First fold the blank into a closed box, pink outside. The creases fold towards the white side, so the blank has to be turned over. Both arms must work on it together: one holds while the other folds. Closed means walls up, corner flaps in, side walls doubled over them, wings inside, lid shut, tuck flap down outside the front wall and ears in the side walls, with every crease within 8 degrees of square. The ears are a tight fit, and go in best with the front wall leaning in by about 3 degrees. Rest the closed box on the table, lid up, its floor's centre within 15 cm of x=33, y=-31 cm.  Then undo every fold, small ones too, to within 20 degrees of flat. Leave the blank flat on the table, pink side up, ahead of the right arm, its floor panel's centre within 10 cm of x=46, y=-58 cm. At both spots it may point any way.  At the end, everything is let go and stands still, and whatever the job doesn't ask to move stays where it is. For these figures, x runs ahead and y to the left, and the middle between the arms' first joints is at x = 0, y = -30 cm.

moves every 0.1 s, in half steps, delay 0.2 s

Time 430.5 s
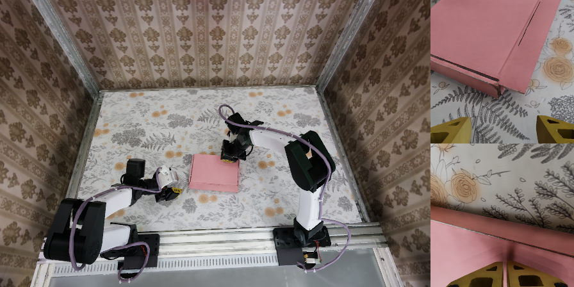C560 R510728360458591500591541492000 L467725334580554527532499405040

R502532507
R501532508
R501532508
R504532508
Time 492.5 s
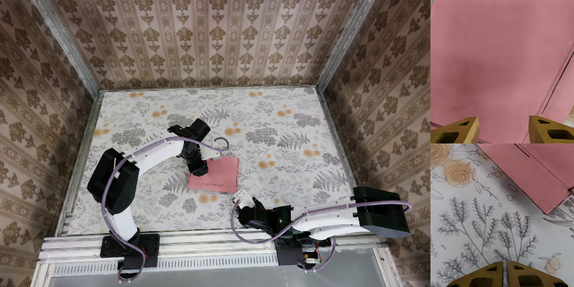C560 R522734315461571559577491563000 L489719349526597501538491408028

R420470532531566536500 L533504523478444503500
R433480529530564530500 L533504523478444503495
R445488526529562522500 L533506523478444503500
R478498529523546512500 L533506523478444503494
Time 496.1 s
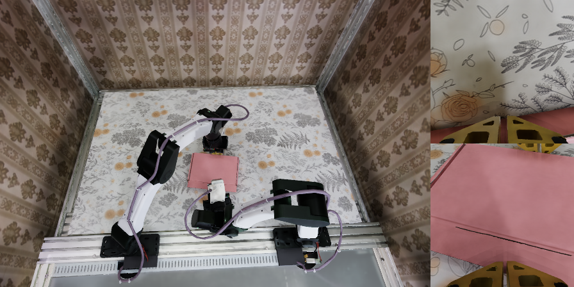C560 R499728328484550585598500519000 L505733371520598497597480488000

L506490502
L506492502
L503496500
hold
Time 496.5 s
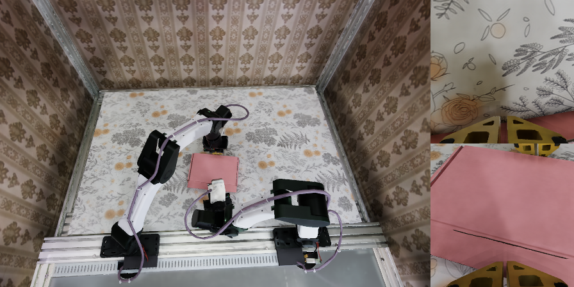C560 R500728329484549586598499518000 L506732372520598498597480488000

hold
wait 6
R504510481500502500500 L496500495
R509520464500504500500 L490500493500504500500
R507528468 L486500492
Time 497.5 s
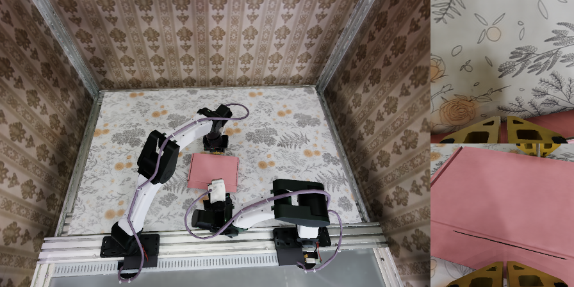C560 R500728329485548586598500518000 L506731372521598498597479487000

R502538477 L484496491500506500500
R503546490 L488486499502506497500
R502548494 L495480504505504496500
R501538496 L496476505505502496500
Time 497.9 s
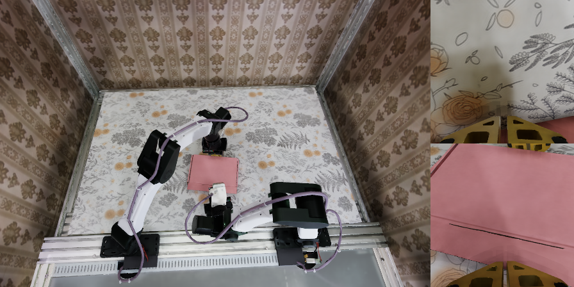C560 R501730326486548586599499517000 L504734370519598495597480487000

R499530494 L500476503505502496500
R499526502 L499476502505502496500
R498524509 L499476502505502496500
R498524516 L499476502
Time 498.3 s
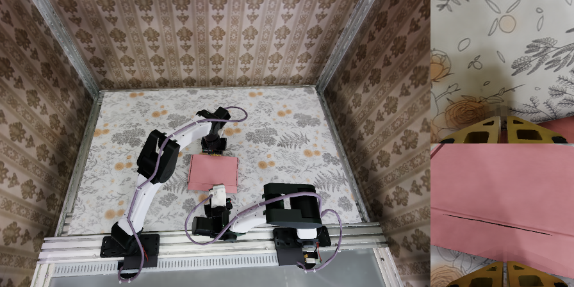C560 R501732326486548587599499516000 L504735371520598496597480485000

R499526522 L499476502
R502528524 L501482498
R503530522496498495500 L501492496
R505532514496498495500 L499502492
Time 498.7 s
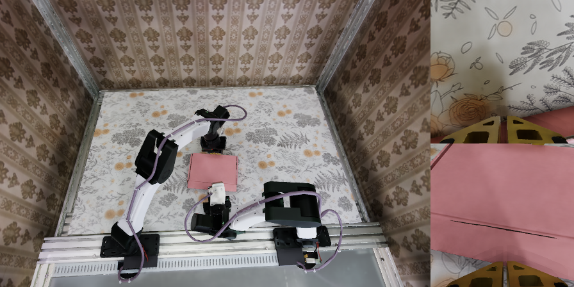C560 R499731329486546587599502515000 L504731372522598499596478484000

R507534508495498494500 L497508490
R508526503495498494500 L494508491495500504500
R509518504495498494500 L496508489495500504500
R509512504495498494500 L496508489495500504500
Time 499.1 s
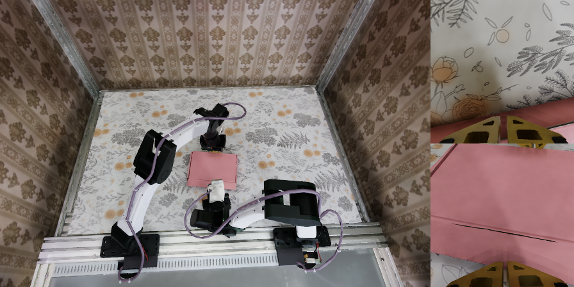C560 R499731330485546588599502516000 L504731373523597500596478485000

R509506504494500495500 L496508489495500504500
R509502504495500496500 L494508491495500504500
R508496506 L494508491495500504500
R508490506 L494506491
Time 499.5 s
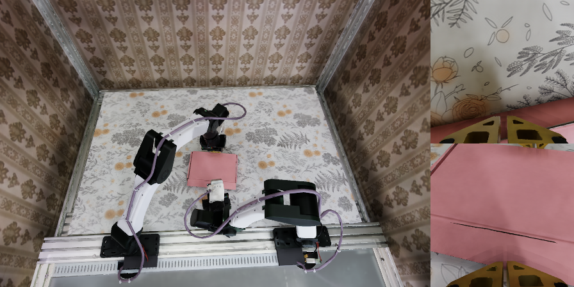C560 R499731331485547587599501516000 L504731373523597500596478485000

R506488505 L494506491
R506494502 L498506496
L507504508
R498502496 L511502516505500496500
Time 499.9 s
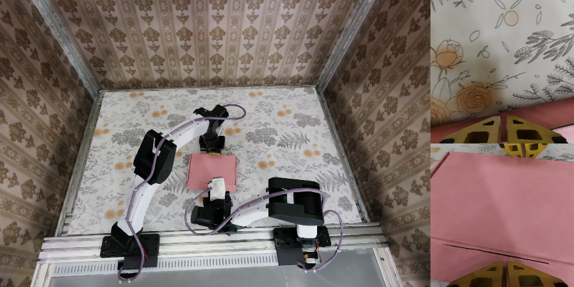C560 R500729332486547587599501515000 L502731370520598495597480486000

R497502498 L511502516506500495500
R497502498 L511502516506500495500
R497502498 L511502516505500496500
R497502498 L509502512
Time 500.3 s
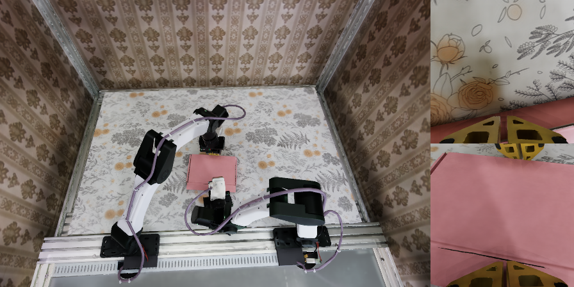C560 R500729332487547587599500515000 L502731370520598495597480486000

R497502498 L507502510
R497502498 L506502509
L505504506
L504504505
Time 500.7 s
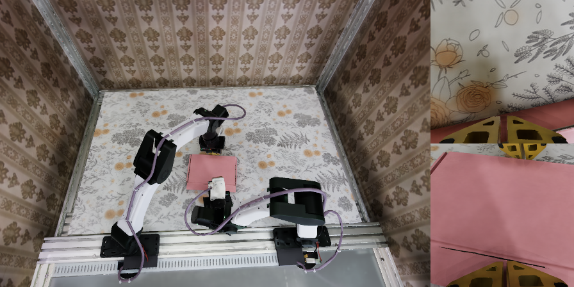C560 R500729332487547587599500515000 L503731371521598496597479485000

L502502504
hold
L502494501
L502496501
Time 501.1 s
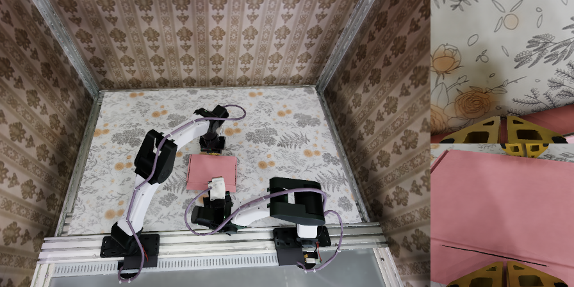C560 R500729331486548587599500516000 L503732371521598496597479485000

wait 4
R499488484500494500500
R499476472500488500500
R504482458500490500500
R513498447500492497500
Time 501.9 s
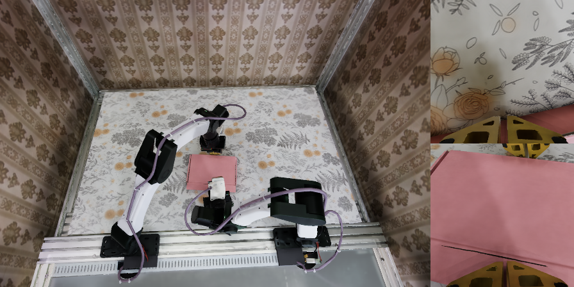C560 R500728331486548586599500516000 L503732372521598497597479485000

R522518444499496492500
R530524447500502493500
R528518466501504496500
R522512484504506498500
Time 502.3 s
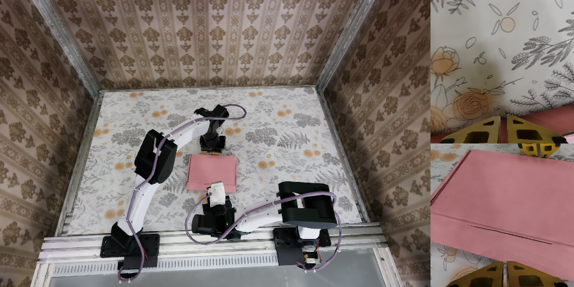C560 R498725323479549585597502523000 L503732371521598497597479485000

R517508498506508499500
R514518501506506499500
R510526503507504498500
R509534502507504498500
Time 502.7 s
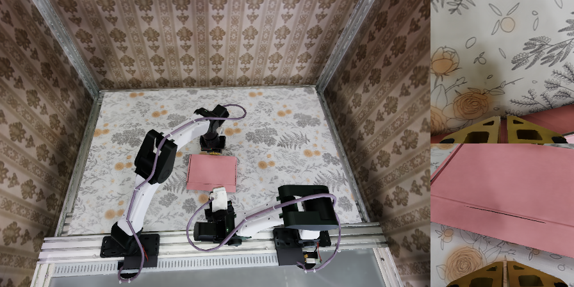C560 R500726320480550584598502522000 L503732371521598497597479485000

R510534503505504496500
R510532503507504498500
R510530503506504499500
R510534503506504499500
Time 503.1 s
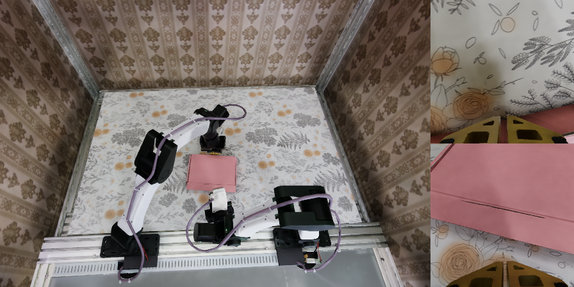C560 R501729320481551584598500522000 L503732371521598497597479485000

R512538504506504499500
R512538504506504499500
R515534504506504499500
R513526502506502499500
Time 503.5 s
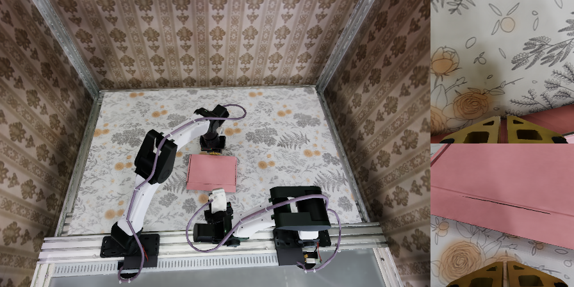C560 R500731320481551584598500522000 L503732371521598497597479485000

R515522504506502499500
R513520502507502498500
R513520502507504498500
R514520501505504496500
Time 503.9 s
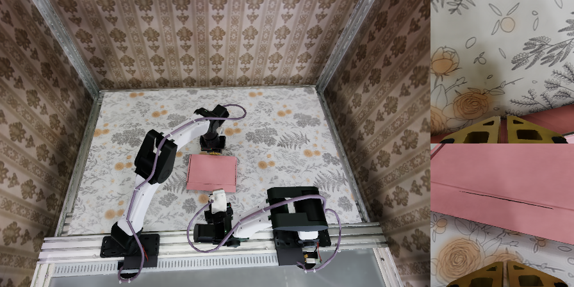C560 R500732320480550584598502522000 L503732371521598497597479485000

R515516504505504496500
R510508503
R504502501
hold
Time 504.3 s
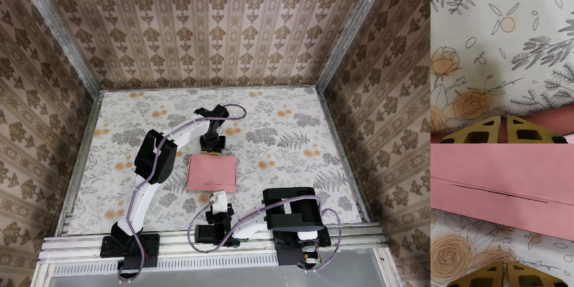C560 R502734321483549585598499520000 L503732371521598497597479485000

hold
hold
hold
R496502505
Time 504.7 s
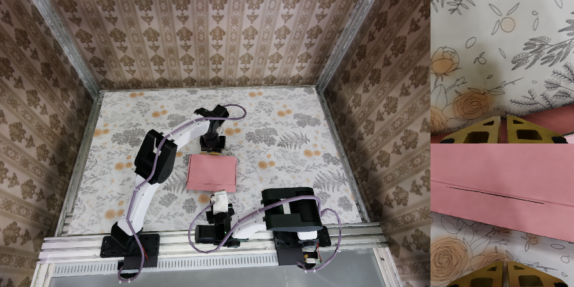C560 R502734321483548586598500519000 L503732371521598497597479485000

R494504515
R490506523
R489506527
R495504524
R496504515498496496500
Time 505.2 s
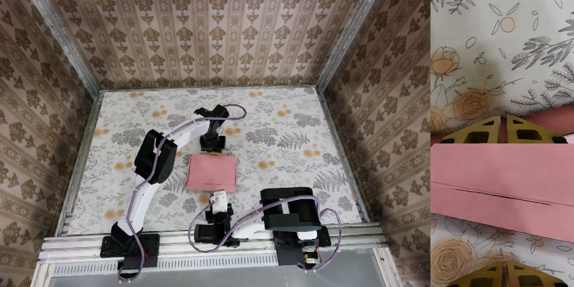C560 R501735323482547586598501519000 L503732371521598497597479485000

R496504512498496496500
R495504514496496495500
R494502518496496495500
R496504519496496495500
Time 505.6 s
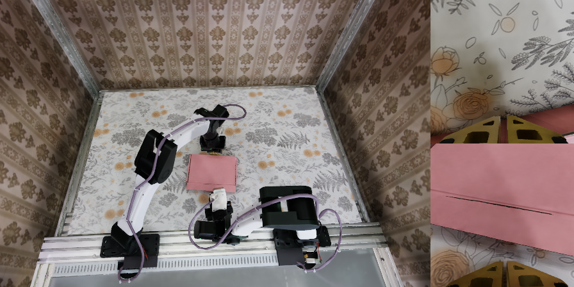C560 R500735324482547587598501520000 L503732371521598497597479485000

R494504518495496496500
R492506517495496496500
R491506516495496496500
R492506517495496496500
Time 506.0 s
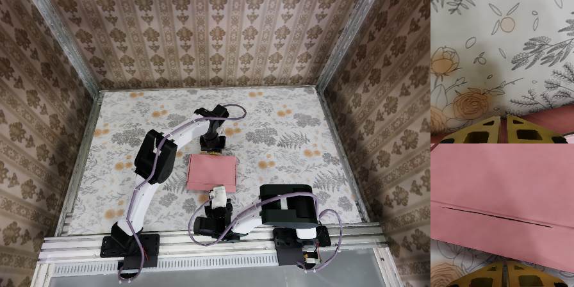C560 R500734327483546587598501519000 L503732371521598497597479485000

R492508514495496496500
R493508510492496497500
R494506505494496498500
R494506505494496498500
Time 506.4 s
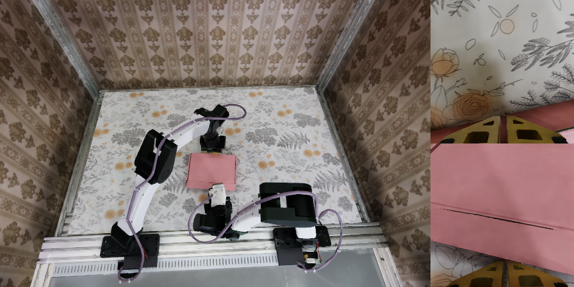C560 R500735328483546587598500519000 L503731372521598497597479485000

R494506505494496498500
R495506504494496498500
R496504505495496496500
R498502503
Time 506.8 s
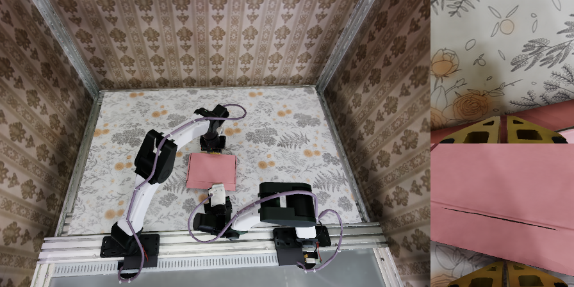C560 R499735329482547586598500520000 L503731372521598497597479485000

hold
hold
hold
hold
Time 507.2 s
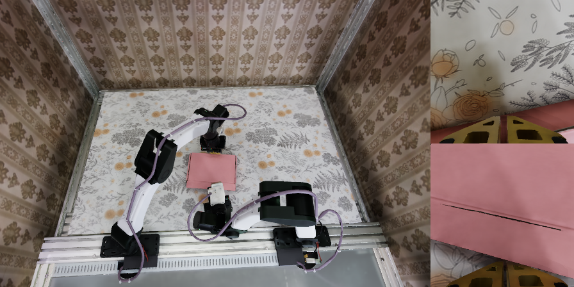C560 R499736329482549585598498521000 L503731372521598498597479485000

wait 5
R502490487
R505484471
R509478459
R510472450500502503500
R507468465503498490500
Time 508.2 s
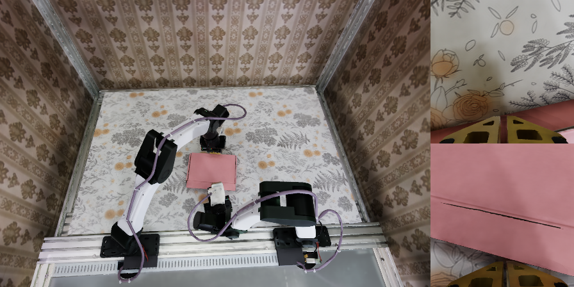C560 R500736327482550585598498522000 L503731372521598498597479485000

R503468482502492477500
R500470497504486465500
R498470499504482458500
R495474496502476451514
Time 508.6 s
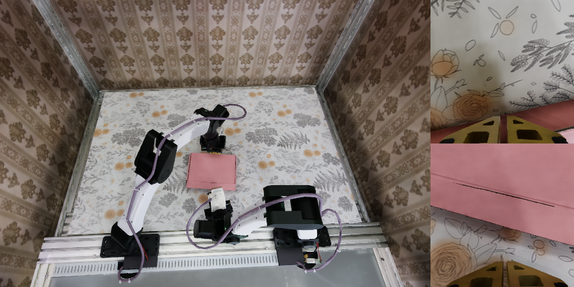C560 R501734323482551584597492525000 L503731372521598498597479485000

R495476496500476450506
R497478498499474449505
R498478499497474448500
R500478497497474448505
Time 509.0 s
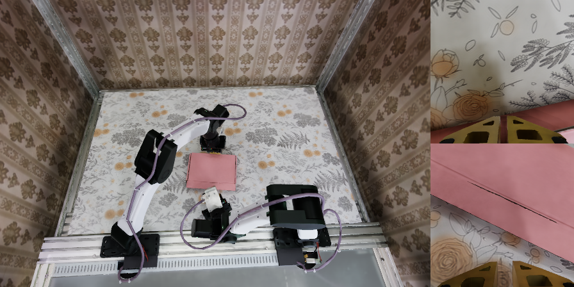C560 R500732323485554583589472535004 L503731372521598498597479485000

R498478496497474448500
R498478496497474448500
R500478497495474446500
R501480498495474446505
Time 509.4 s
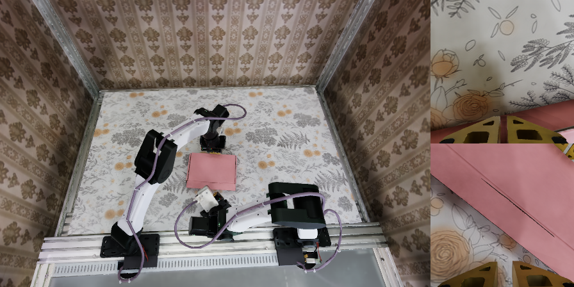C560 R500730323488557581578455543008 L503731372521598498597479485000

R501482498495474446506
R502484497495474446506
R504484498497474445500
R505488496496474442500
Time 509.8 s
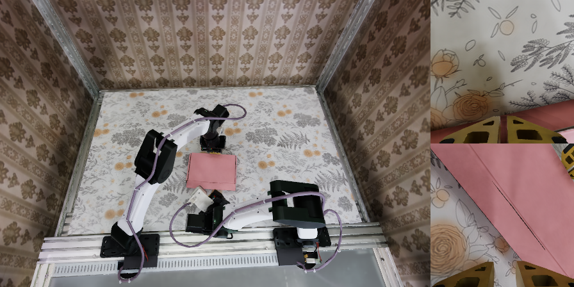C560 R499727324492560579558438553014 L503731372521598498597479485000

R507492498496476442500
R510496497496476439506
R511500498496476439506
R512500497494474438506
